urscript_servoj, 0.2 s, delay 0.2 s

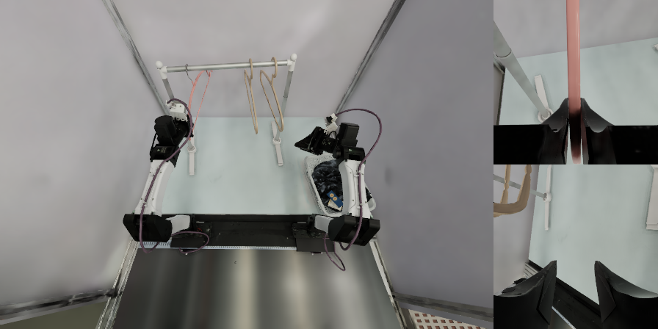R joints -9 69 74 -42 -46 24, 309 -215 310, 66 61 -44, 16 -68 -71, 41. L joints -1 70 72 -15 6 4, 401 282 348, 96 -14 -22, -15 -99 -3, 10. Camera -168 16 950, 51 1 -86, 1 -100 -1
servoj([-0.1542, 1.2121, 1.2932, -0.7393, -0.7991, 0.4195]) # right
rq_move(134) # right
servoj([-0.0247, 1.2160, 1.2488, -0.2539, 0.1125, 0.0729]) # left
rq_move(225) # left

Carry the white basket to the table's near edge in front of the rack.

servoj([-0.1309, 1.0190, 1.1545, -1.0870, -0.3713, -0.0236]) # right
rq_move(144) # right
servoj([-0.0277, 1.2144, 1.2487, -0.2574, 0.1252, 0.0850]) # left
rq_move(160) # left
